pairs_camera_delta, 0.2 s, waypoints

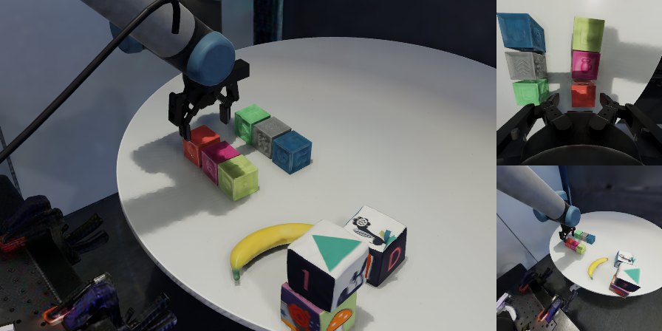R -82 -73 1147, 0 79 61, -77 39 -50, 85. Camera 719, 0 -79 -62

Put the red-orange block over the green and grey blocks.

position x=-12 y=-1 z=-2 rotation rx=+0.1 ry=+0.1 rz=-0.1 grip=+1
